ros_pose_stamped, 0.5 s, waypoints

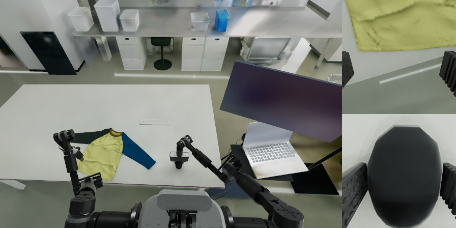R 503 0 32, 0 0 -100, 0 -100 0, 59. L 442 756 191, 0 0 -100, -34 -94 0, 79. Camera -71 23 1336, 64 4 -77, 4 -100 -1
right_pose: {position: {x: 0.5026, y: 0.0001, z: 0.0318}, orientation: {x: -1.000, y: -0.001, z: -0.001, w: 0.002}}
right_gripper: {position: 0.0588}
left_pose: {position: {x: 0.4415, y: 0.7564, z: 0.1910}, orientation: {x: -0.985, y: 0.170, z: -0.002, w: 0.001}}
left_gripper: {position: 0.0792}

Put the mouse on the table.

right_pose: {position: {x: 0.5031, y: 0.0008, z: 0.0210}, orientation: {x: -1.000, y: -0.002, z: -0.001, w: 0.002}}
right_gripper: {position: 0.0534}
left_pose: {position: {x: 0.4414, y: 0.7564, z: 0.1910}, orientation: {x: -0.985, y: 0.171, z: -0.002, w: 0.001}}
left_gripper: {position: 0.0800}
